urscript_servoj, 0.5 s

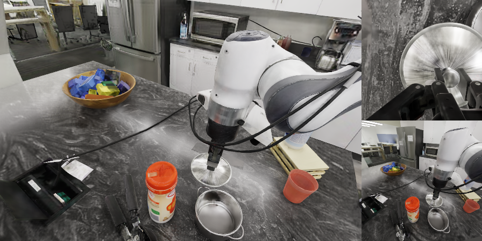R joints 10 -1 16 -126 -1 127 12, 482 230 115, 3 -1 -100, -24 97 -1, 23. Camera 383 597 526, 41 -70 -59, -84 -54 6
servoj([0.1788, -0.0119, 0.2726, -2.2022, -0.0248, 2.2235, 0.2122])
rq_move(190)

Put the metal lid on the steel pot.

servoj([0.2368, -0.0552, 0.3296, -2.2293, 0.0142, 2.1856, 0.3145])
rq_move(233)
